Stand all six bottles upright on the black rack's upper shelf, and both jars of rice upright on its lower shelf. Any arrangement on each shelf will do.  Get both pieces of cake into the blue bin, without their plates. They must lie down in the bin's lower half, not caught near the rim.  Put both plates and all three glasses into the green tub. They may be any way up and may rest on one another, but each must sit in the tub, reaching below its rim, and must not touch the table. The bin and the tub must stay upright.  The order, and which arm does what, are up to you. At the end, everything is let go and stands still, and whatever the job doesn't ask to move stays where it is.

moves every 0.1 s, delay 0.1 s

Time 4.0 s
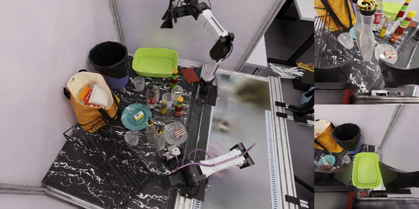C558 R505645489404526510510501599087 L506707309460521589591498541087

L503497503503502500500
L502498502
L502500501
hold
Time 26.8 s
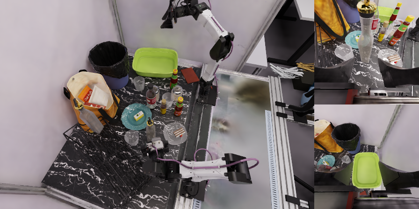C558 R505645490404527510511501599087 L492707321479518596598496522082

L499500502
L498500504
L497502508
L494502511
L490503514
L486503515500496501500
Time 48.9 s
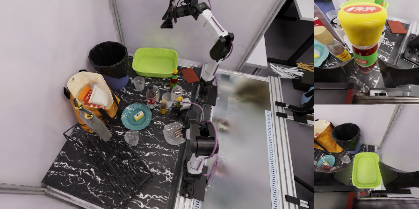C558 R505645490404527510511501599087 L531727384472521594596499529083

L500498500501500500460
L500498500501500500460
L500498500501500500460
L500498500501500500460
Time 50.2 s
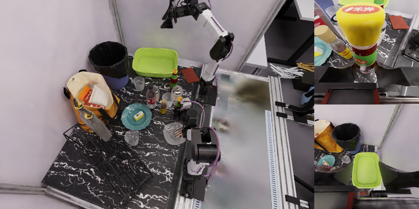C558 R505645490404527510511501599087 L531725381472528592596502529051

L501421512510500500490
L501419510510500500490
L498433505507500499490
L496448500505499499490
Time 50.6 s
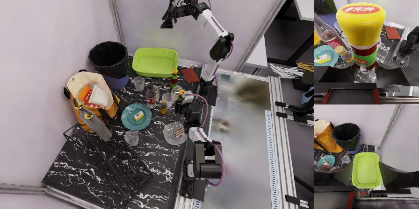C558 R505645490404527510511501599087 L531704383472523593596500529051

L497467499503499499490
L498477501504499499490
L500479505506500499490
L500475508508500499490
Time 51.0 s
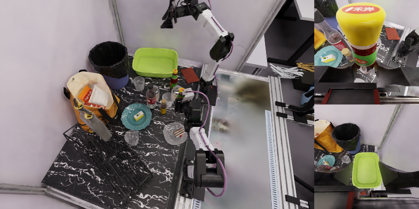C558 R505645490404527510511501599087 L531704381472528592596502529051

L500471509510500499490
L500470510511500499490
L500471510511500499490
L500474508510500499490
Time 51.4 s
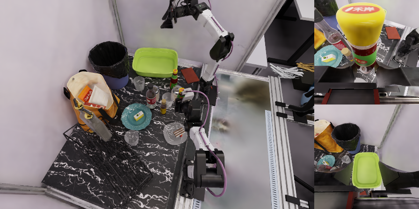C558 R505645490404527510511501599087 L531702381472526592596501529051

L500479506508500500490
L501487503505500500490
L501494501
hold
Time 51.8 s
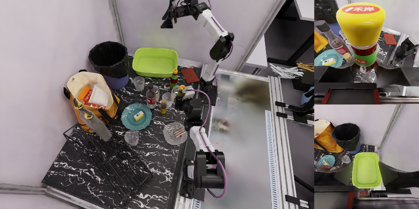C558 R505645490404527510511501599087 L530696383472519594596499529051

L501503500
L501503500
L501503500
L501503500
L501503500
L501503500
L500503499
L500503499
L499503499
L493499491499498499490
L486495483499497499490
L478491472499495498490
L471488465499494498490
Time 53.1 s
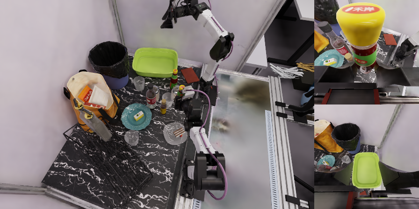C558 R505645490404527510511501599087 L526691379468517593595498532051

L472495464497494498490
L474505464494494498490
L475515464491495498490
L474519463490495497490
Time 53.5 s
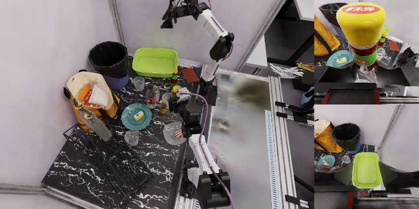C558 R505645490404527510511501599087 L517683371461513591592496540051

L482521472490496497490
L482519473491496498490
L482518473491496498490
L476514469491494498490
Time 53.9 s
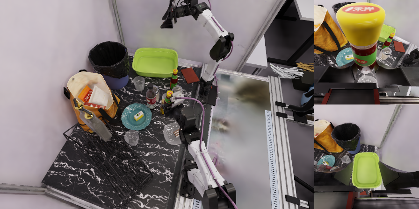C558 R505645490404527510511501599087 L510682363456516588589496545051

L479512474493494498490
L479507476493494499490
L479504477494494499490
L473499473494493499490
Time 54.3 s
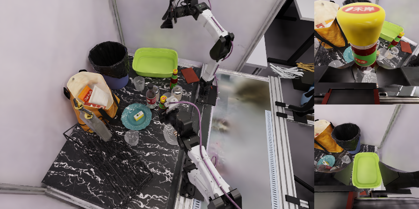C558 R505645490404527510511501599087 L502682355449520583585496553052

L478495478496494500490
L477491479497494501490
L478492480496495501490
L472493476495493500490
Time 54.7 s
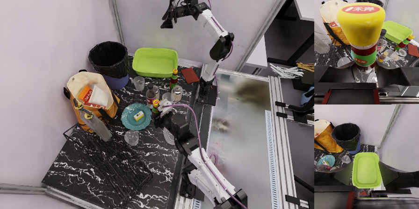C558 R505645490404527510511501599087 L494678347441520578579496561052

L477496480495494501490
L477495482496494501490
L477496483496494500490
L470494479496493500490
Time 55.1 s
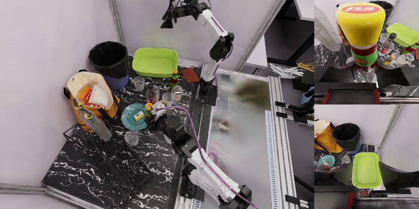C558 R505645490404527510511501599087 L486674340433521571572497569052

L474496483496493500490
L473498485496494500490
L473501486495495499490
L466499482495494499490
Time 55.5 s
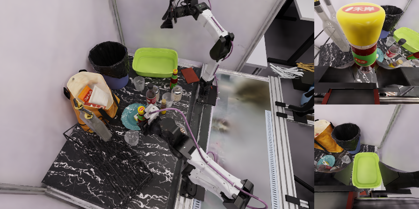C558 R505645490404527510511501599087 L477670333426520564565498576052

L471500485495494499490
L471500486496495500490
L470501488496496500490
L463501485496495500490
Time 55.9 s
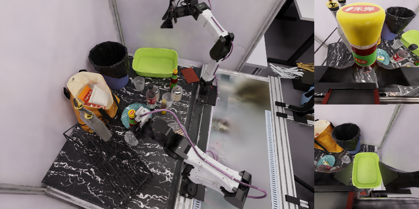C558 R505645490404527510511501599087 L468667327420520557558499582052

L468502487497496500490
L467502489497497501490
L466501491498498502490
L459499490499498503490
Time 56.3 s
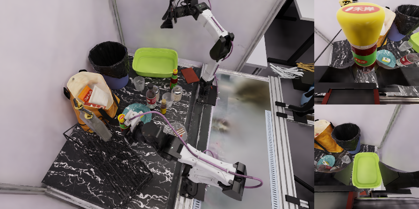C558 R505645490404527510511501599087 L458669321416524549551500586052

L454505489499497504490
L454510491499498504490
L465509496500499504490
L468515499500500503490
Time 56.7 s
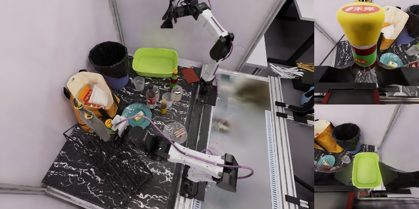C558 R505645490404527510511501599087 L445673317413525544545500589052

L470519501501500503490
L477515502501501504490
L481525502
L488531502501501501490
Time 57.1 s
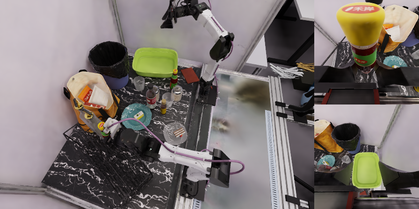C558 R505645490404527510511501599087 L438675317412522542544500590052

L492530503
L494535502
L497533501
L498532500
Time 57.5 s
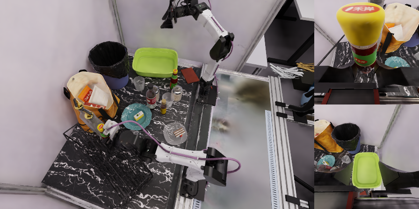C558 R505645490404527510511501599087 L436681317412521543544500590052

L499530500
L498528500
L499526501
L499525500
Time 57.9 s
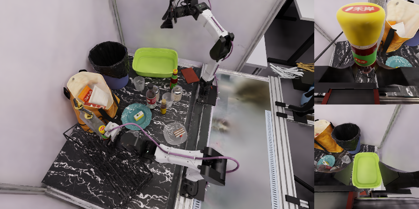C558 R505645490404527510511501599087 L436685317412520543544500590052

L500526500
L500527500
L501526500499501497490
L501523500499501497490
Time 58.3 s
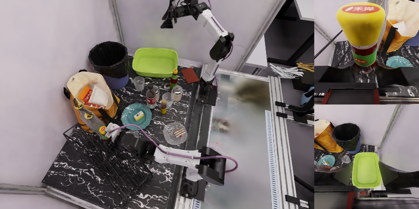C558 R505645490404527510511501599087 L436687317412520543544500590052

L501520500499501497490
L501520500
L501520500499501497490
L501518500499501497490
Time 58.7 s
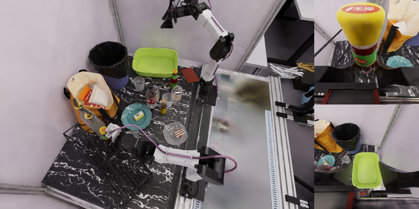C558 R505645490404527510511501599087 L436689317412520543544500590052

L501513500
L501504500
L501504499
L501504499
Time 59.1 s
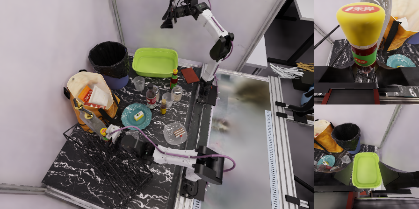C558 R505645490404527510511501599087 L436691317412521543544500590052

L501504499
L501503500
L501503500
L501503500
L501503500
L501503500
L501503500
L501503499500500499522
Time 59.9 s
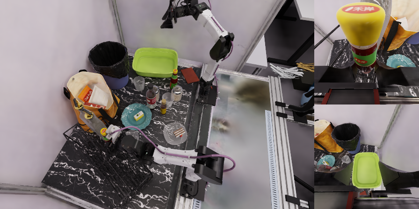C558 R505645490404527510511501599087 L436691317413521544545500589052

L501503500500500499522
L501503499500500499521
L502506499
L503508499499500496500
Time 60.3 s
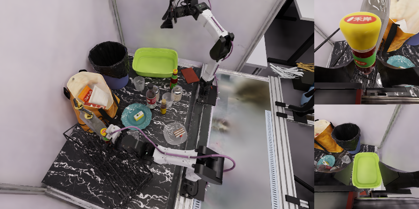C558 R505645490404527510511501599087 L435690317412519544545500589072

L503509499499500496500
L503508499499500496500
L510507496499500497500
L516506492
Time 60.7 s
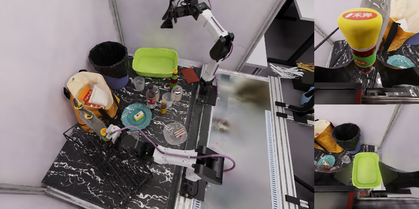C558 R505645490404527510511501599087 L436691317413521544545500589072

L528503486
L535500482
L538497487500504499500
L538497493500508498500
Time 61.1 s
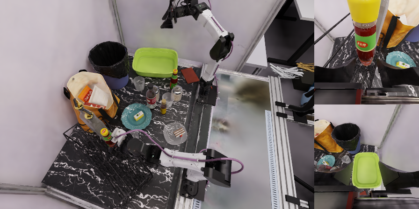C558 R505645490404527510511501599087 L445691312412521543544499590072

L539498506499513497500
L543502515498516497500
L538505518497516497500
L537508524497517498500
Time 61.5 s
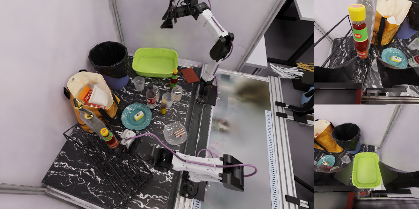C558 R505645490404527510511501599087 L456686313417519552553499585072

L537510531497520498500
L536512532497520498500
L535512534498521499500
L534513536498522500500
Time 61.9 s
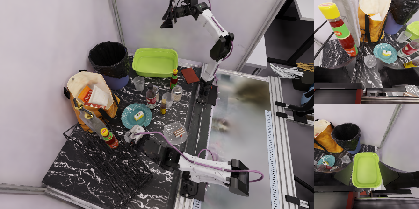C558 R505645490404527510511501599087 L465687321427520566567499574072

L529515533498520500500
L527518535499520500500
L525518536499521500500
L521517534500519501500
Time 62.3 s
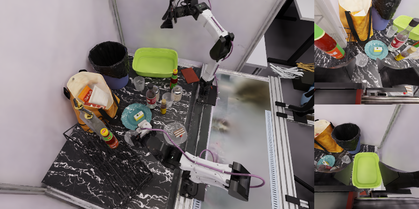C558 R505645490404527510511501599087 L474692330441521578580498560072

L520521534500520501500
L520523534500520501500
L519522533500520501500
L520523534500521502500
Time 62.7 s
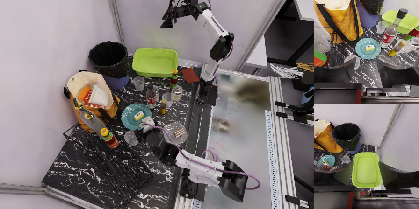C558 R505645490404527510511501599087 L479699340457524587589496545072

L522523534501521502500
L522522532502520503500
L524523532502521503500
L525522531503521503500
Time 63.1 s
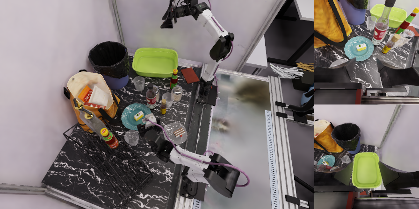C558 R505645490404527510511501599087 L486709349476525594596494527072

L524519530503520504500
L527520530503521504500
L529520530504522504500
L528518528504521504500
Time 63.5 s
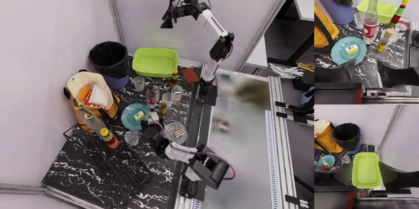C558 R505645490404527510511501599087 L491715357491524597599494511072

L528517526504519504500
L526512523505517504500
L523508521505515504500
L520507518504514504500
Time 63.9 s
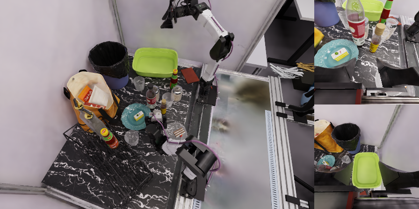C558 R505645490404527510511501599087 L499722363506523597600493495072

L513502513503510504500
L511500512504509504500
L509499512504508503500
L509500512503508503500
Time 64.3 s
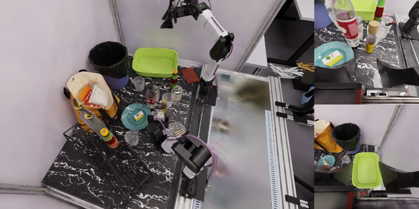C558 R505645490404527510511501599087 L502724365513521597599494488072

L509501512503507502500
L508498513503507503500
L508499513503507503500
L508499512503507502500
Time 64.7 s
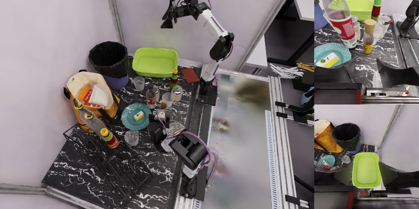C558 R505645490404527510511501599087 L504725367517521596599494484072

L506498510503505503500
L504498508503504502500
L503496507502504502500
L502497506502503502500
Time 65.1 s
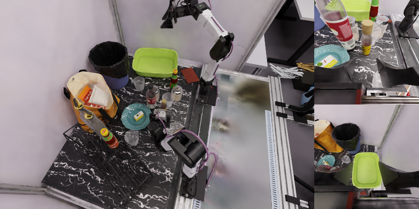C558 R505645490404527510511501599087 L505725368519520596598495482072

L502498506501503502500
L502498506501503502500
L502498505501503501500
L502500503
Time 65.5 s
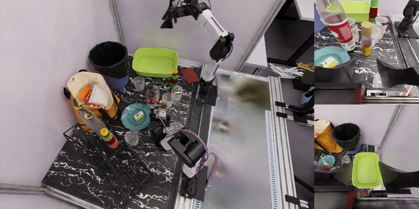C558 R505645490404527510511501599087 L505725369520519596598497480072

L502501501
hold
hold
hold
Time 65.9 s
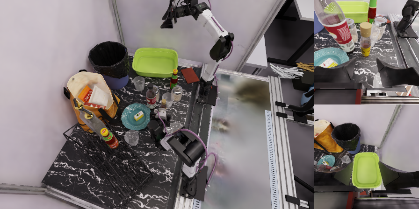C558 R505645490404527510511501599087 L506725370522519596597496478072

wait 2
L500501507
L500503513
L501505523
L500506527
L497504524500496500500
L496502521500495500500
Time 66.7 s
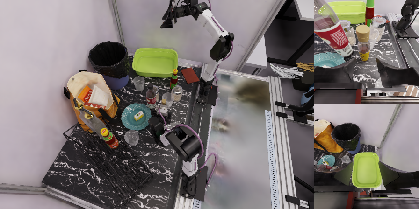C558 R505645490404527510511501599087 L508727377526519595597497474072

L495502517500494499500
L495502516500494499500
L495502513500495499500
L495501510500495499500
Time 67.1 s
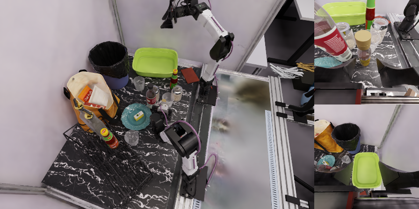C558 R505645490404527510511501599087 L509728382525519595597498475072

L495500510500495499500
L495501510500495498500
L496501511500495498500
L495502509500495498500
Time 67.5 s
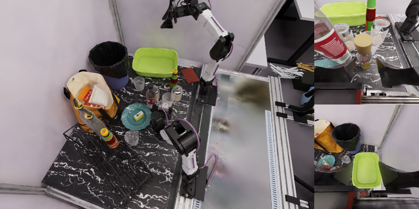C558 R505645490404527510511501599087 L509728385525519595597498475072

L495500506500495498500
L494499504500496499500
L494499502500496499500
L494499502500496499500
